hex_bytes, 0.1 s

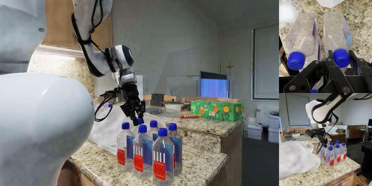R -8 158 657, 25 94 -23, 67 0 74, 31. Camera 209, 0 5 100, 100 2 0

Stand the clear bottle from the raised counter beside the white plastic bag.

8057FA801800800800FFF
